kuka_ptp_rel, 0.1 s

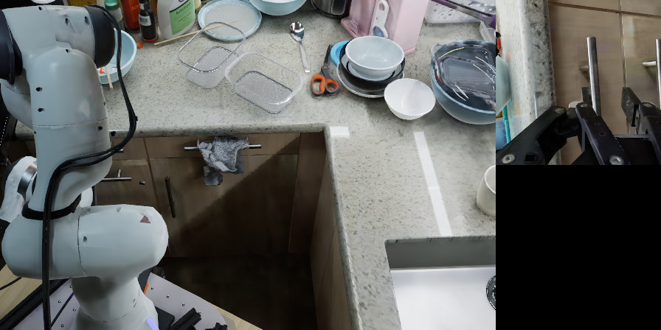R joints 32 40 28 -148 -131 99 77, 324 326 -62, 88 14 -44, -42 -15 -89, 35. Camera -286 -434 1137, 53 27 -81, 45 -89 0

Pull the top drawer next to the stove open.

PTP_REL {A1 0.46, A2 0.39, A3 -0.69, A4 0.02, A5 -1.20, A6 -0.49, A7 -0.23}
GRIP(35.8)
